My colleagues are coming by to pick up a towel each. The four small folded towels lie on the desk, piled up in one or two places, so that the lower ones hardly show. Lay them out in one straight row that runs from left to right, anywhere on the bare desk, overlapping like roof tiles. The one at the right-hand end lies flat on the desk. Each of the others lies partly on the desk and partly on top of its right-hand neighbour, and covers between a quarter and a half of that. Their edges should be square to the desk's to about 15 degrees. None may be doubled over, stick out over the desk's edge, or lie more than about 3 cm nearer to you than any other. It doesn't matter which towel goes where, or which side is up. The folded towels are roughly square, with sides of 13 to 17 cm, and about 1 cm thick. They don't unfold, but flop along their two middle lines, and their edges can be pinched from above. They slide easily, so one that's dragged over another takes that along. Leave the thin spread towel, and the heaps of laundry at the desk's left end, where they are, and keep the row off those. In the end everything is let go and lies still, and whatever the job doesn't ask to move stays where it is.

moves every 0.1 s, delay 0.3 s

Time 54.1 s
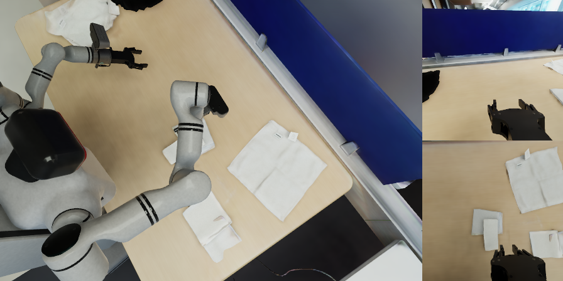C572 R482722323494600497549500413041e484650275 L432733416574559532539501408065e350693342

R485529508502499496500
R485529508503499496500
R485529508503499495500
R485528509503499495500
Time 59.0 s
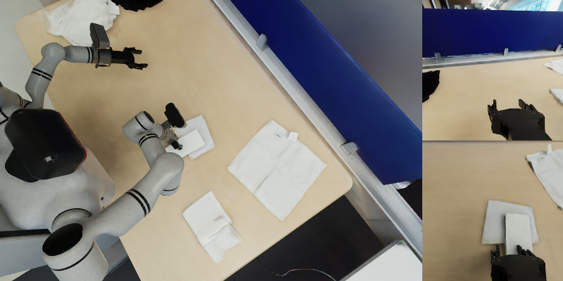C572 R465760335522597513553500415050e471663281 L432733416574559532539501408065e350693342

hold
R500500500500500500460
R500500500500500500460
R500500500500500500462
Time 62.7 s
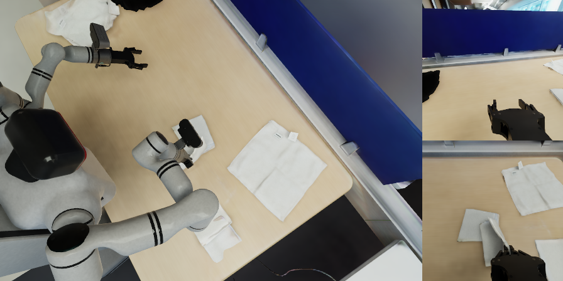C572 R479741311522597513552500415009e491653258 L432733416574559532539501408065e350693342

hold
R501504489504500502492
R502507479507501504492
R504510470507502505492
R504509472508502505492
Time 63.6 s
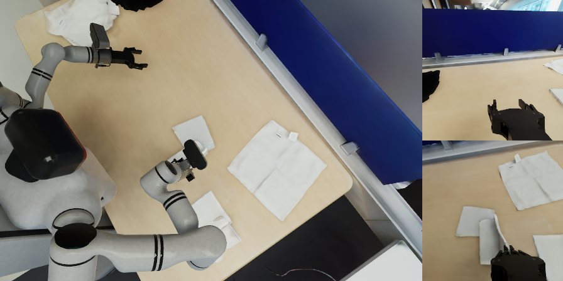C572 R480745300514595527551517416009e492654233 L432733416574559532539501408065e350693342

R505509471507502505492e480491450
R506508472507503505492
R509507473505502504492
R509507474503502502492
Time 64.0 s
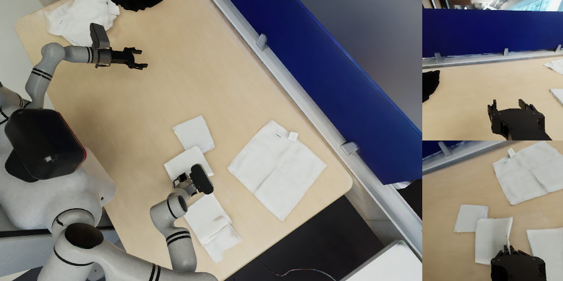C572 R480749289507592538549530418009e487652212 L432733416574559532539501408065e350693342

R511505478503502501492
R509505477503501502492
R512504477503501502492
R513504478503501502492
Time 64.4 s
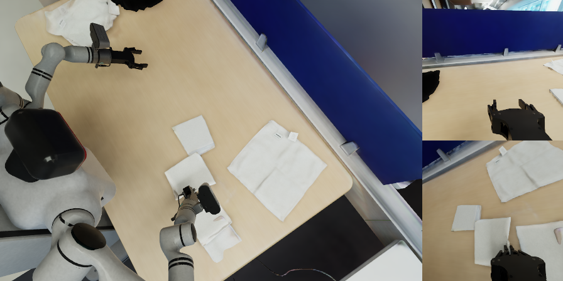C572 R483752280504589545546538420009e483645202 L432733416574559532539501408065e350693342

R514503480503500501492
R514502483503500501492
R511500492
R510501496502500499492
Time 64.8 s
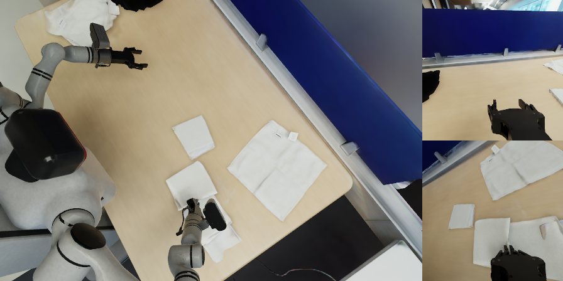C572 R486754270501588548545542421008e484638202 L432733416574559532539501408065e350693342

R507504493
R505506490
R502503496
R501504497
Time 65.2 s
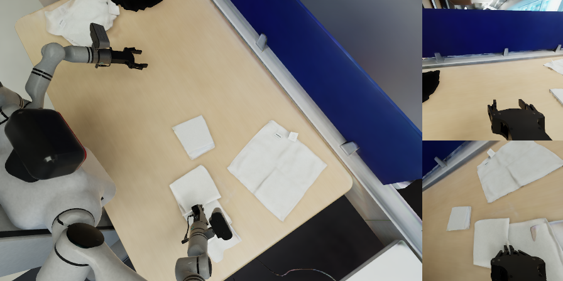C572 R490755265501587550543544421008e487634205 L432733416574559532539501408065e350693342

R502505497
R502505496
R502505497
R502505496
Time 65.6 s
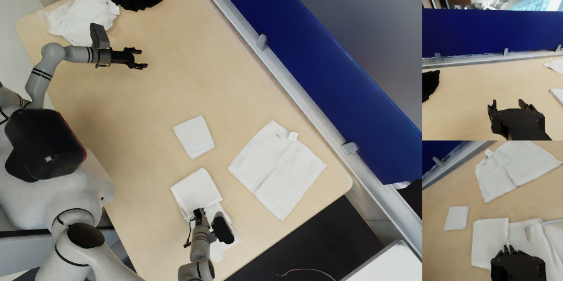C572 R491757263501587550544544422008e486635204 L432733416574559532539501408065e350693342

R502504497
R501502499
Re497504496
Re497503496
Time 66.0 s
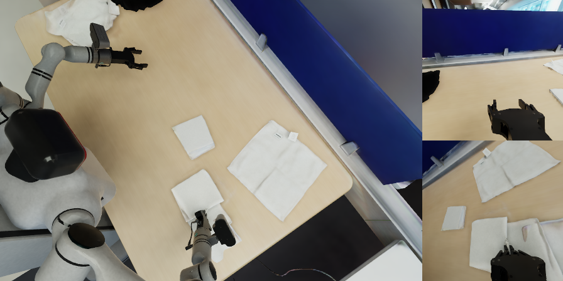C572 R492758262501587550544544422008e486637204 L432733416574559532539501408065e350693342

hold
hold
hold
hold
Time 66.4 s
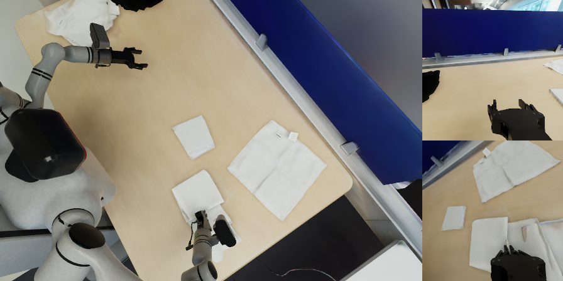C572 R492758262501587550544544422008e485637203 L432733416574559532539501408065e350693342

hold
hold
hold
hold
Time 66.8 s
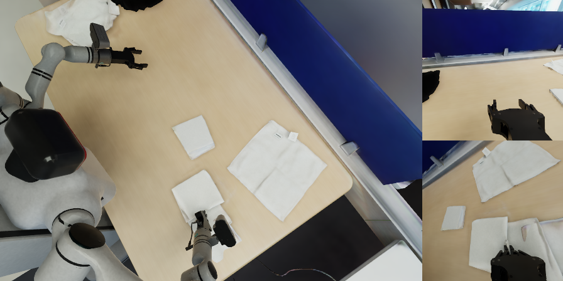C572 R492759262501587550544544422008e485637203 L432733416574559532539501408065e350693342

hold
R500500500501500500540
R500499500501500500540
R499490499500500501535
R501480499500500501515
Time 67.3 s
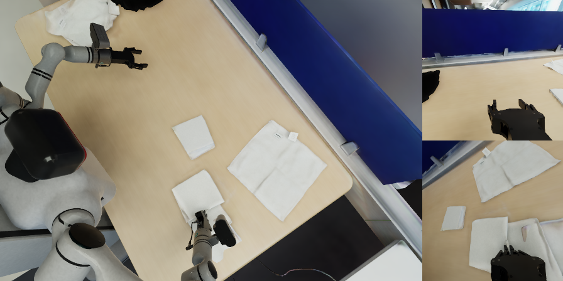C572 R492758262501586550544545422015e485637203 L432733416574559532539501408065e350693342

R504473515499500498500
R504471531496500497500
R503480539495499496500
R505492536494499495500
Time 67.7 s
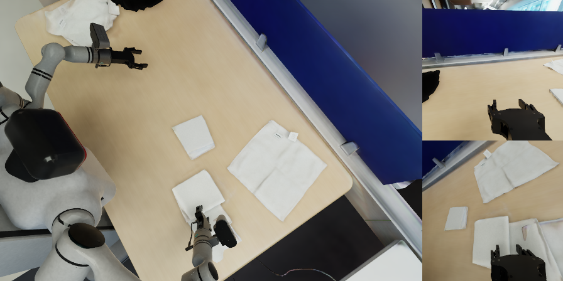C572 R492752263501587549544544421050e487632205 L432733416574559532539501408065e350693342

R500498536494499496500
R498499538494499496500
R499500537494499496500
R498500538495499497500
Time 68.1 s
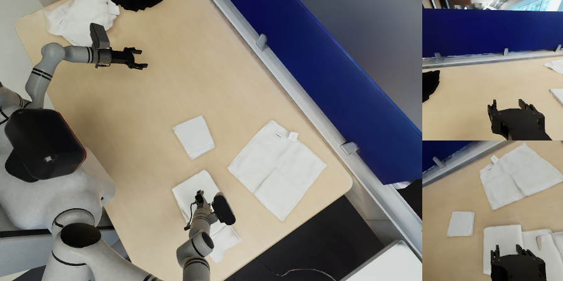C572 R493747278506591541546534418050e492628215 L432733416574559532539501408065e350693342

R498500538494499497500e507516534
R498500537494499497500e504521533
R495502535494501498500
R497502536494500497500
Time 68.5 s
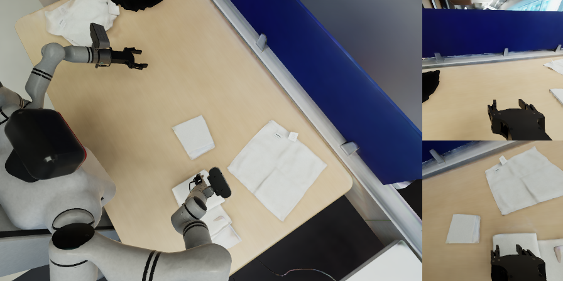C572 R494747293512594533549524416050e497632231 L432733416574559532539501408065e350693342

R497500539494499497500e496519541
R497500537494499497500e493522537
R495503520496500499500
R495505517496500499500
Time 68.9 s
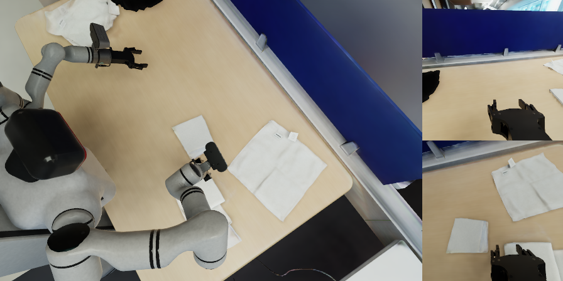C572 R495747308516595525550514414050e497637246 L432733416574559532539501408065e350693342

R499507519496500498500
R497506522497499498500e489518522
R497508515497500499500e490520515
R497511508497501499500
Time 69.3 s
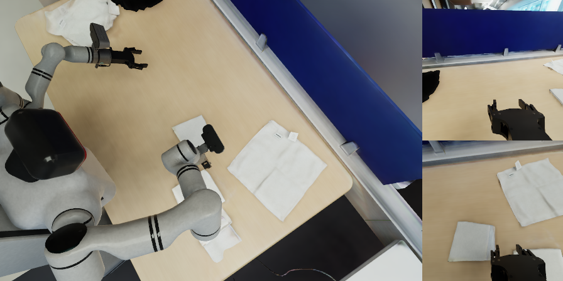C572 R494749316519596519550507413050e494643257 L432733416574559532539501408065e350693342

R497510506
R498507507499499499500
R500506505
R499506505499500500500
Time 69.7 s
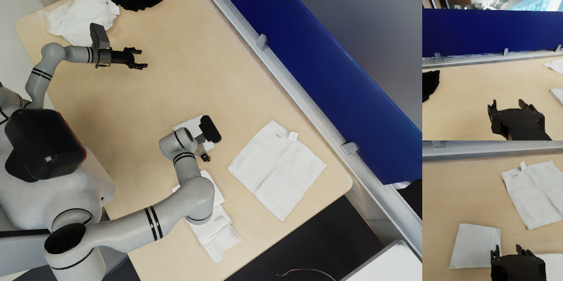C572 R494752321521597515549503413050e491648264 L432733416574559532539501408065e350693342

R499506505e494511505
R498506506499500500500e494511505
R499505502
R499503501
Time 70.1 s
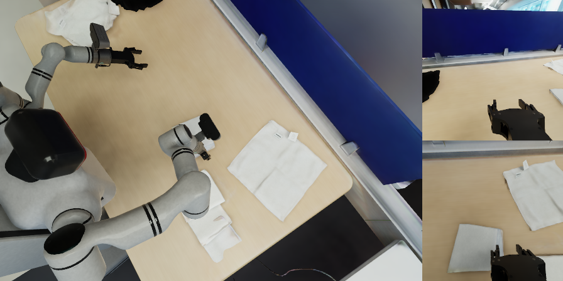C572 R494754323522597514550501413050e489650266 L432733416574559532539501408065e350693342

hold
hold
hold
hold
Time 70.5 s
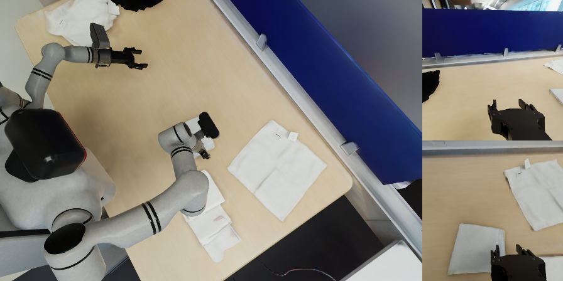C572 R494755323522597513550500413050e488652268 L432733416574559532539501408065e350693342

R500502502
R500505502
R500506502
R500507501499499500500
R500507501
R499506501
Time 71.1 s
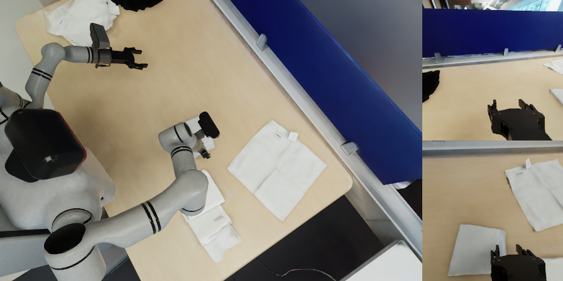C572 R494756324522597513550500413050e487653268 L432733416574559532539501408065e350693342

R500506501
R500507501
R500507500
R499506500e498508497
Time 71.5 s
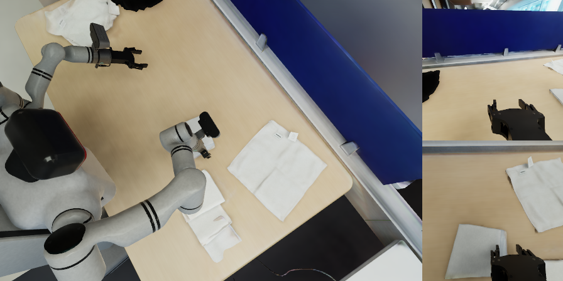C572 R494759325522597512551499414050e486655269 L432733416574559532539501408065e350693342

R500505499e498507497
R499505498
R500504499
R500504499
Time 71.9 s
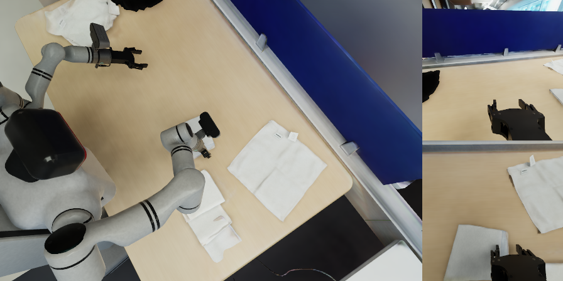C572 R494761325522597513551500414050e485657269 L432733416574559532539501408065e350693342

R500504499
R500504499
R500504499
R500505499
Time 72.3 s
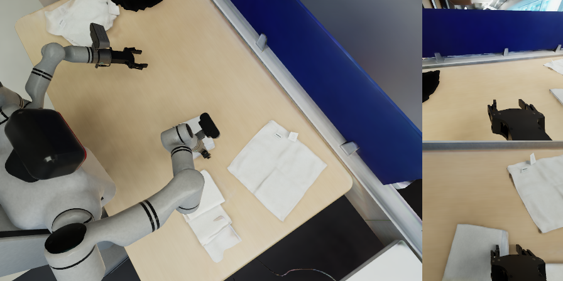C572 R494762325522597512550499414050e484658269 L432733416574559532539501408065e350693342

R500505499
R500500500
R500500500
R500499500
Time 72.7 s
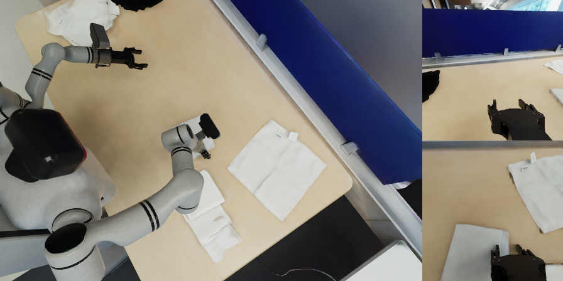C572 R494763326522597512550499414050e484658269 L432733416574559532539501408065e350693342

hold
hold
hold
hold
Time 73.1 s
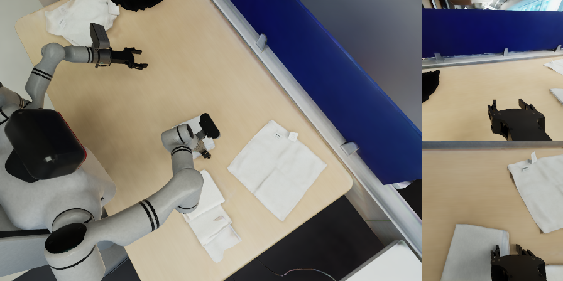C572 R494763326522597512551499414050e484659270 L432733416574559532539501408065e350693342

R500501499500500500460
R501502499500500500460
R501502499500500500462
R500502500500500500481
R499502500500500500493
R499502500500500500493
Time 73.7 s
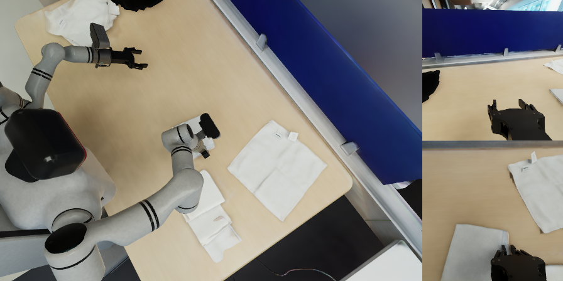C572 R495763325522597512550499414008e484659270 L432733416574559532539501408065e350693342

R500502500500500500493
hold
hold
hold
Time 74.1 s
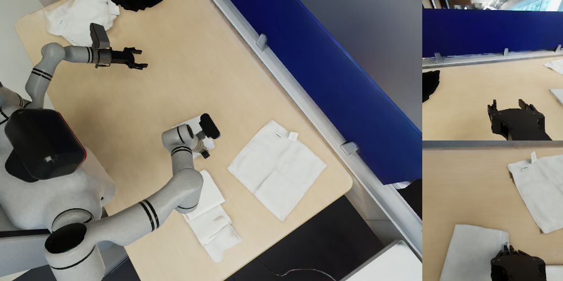C572 R495764326522597512550499414008e483659270 L432733416574559532539501408065e350693342

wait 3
R499487501
R497474502
R499467505
R501467504501500499493
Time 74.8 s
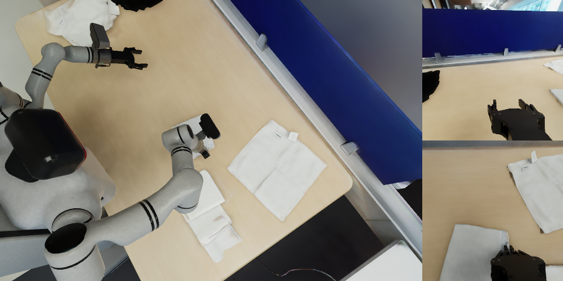C572 R494763325522597512551499414008e484657270 L432733416574559532539501408065e350693342

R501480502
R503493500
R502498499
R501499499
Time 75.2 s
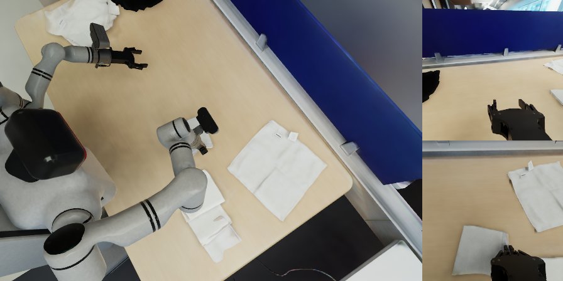C572 R493752327522597513551500414001e487652269 L432733416574559532539501408065e350693342

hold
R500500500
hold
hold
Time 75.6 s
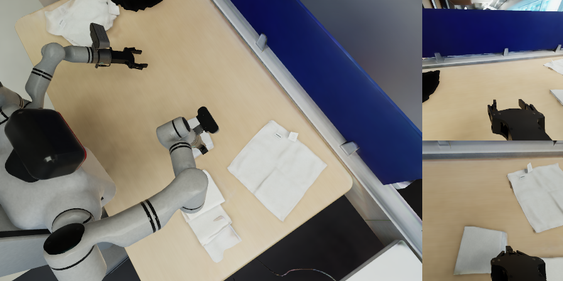C572 R493752327522597513551500414000e487652269 L432733416574559532539501408065e350693342

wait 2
R497504498499500503540
R495508495497500505540
R493510495497500506540
R492510495497500506522
R493510495497500506509
R494508496498501505500
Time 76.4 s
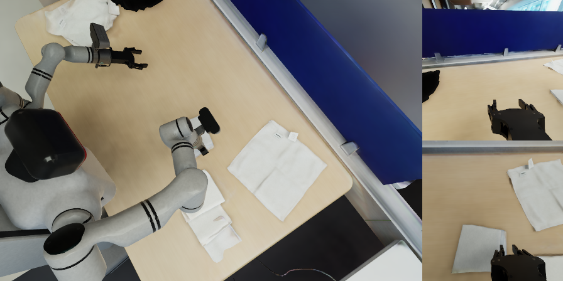C572 R492754325518598510551499414041e486653269 L432733416574559532539501408065e350693342

R494507497499501504500
R496504499
R496504499499500503500
R496504499499500503500
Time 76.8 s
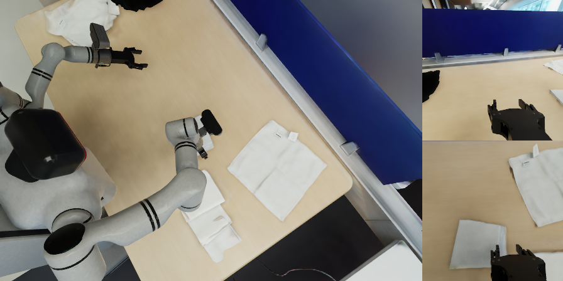C572 R490757323511599506551500414050e485654270 L432733416574559532539501408065e350693342

R495505498498500503500
R495505497498500503500
R497503499
R498501501
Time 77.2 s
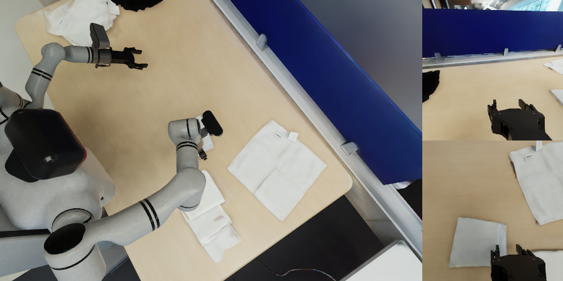C572 R489759322508600504552500414050e485655270 L432733416574559532539501408065e350693342

hold
hold
hold
hold
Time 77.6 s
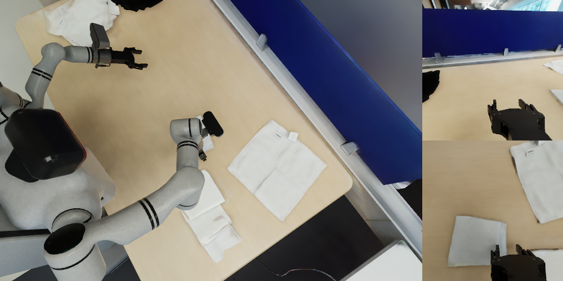C572 R488760322507600503551499414050e484656271 L432733416574559532539501408065e350693342

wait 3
R500502500
R500505500
R500506500
R500506499
R500506499
R500505499
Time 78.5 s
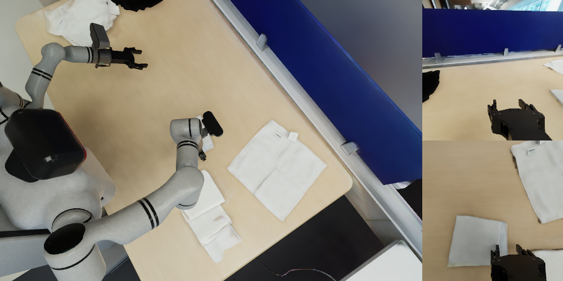C572 R488761322506600503551500414050e483657271 L432733416574559532539501408065e350693342

R500505500
R501505500
R501504499
R501504499
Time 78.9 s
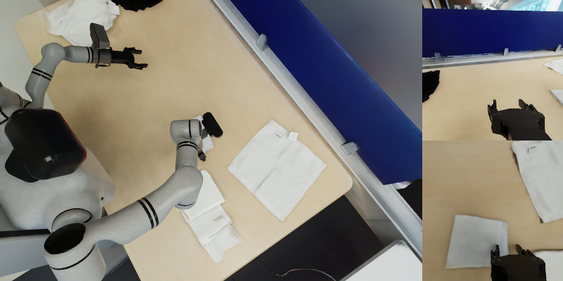C572 R488763322506600503551500414050e483658272 L432733416574559532539501408065e350693342

R501504499
R500500500
R500500500
R500499500
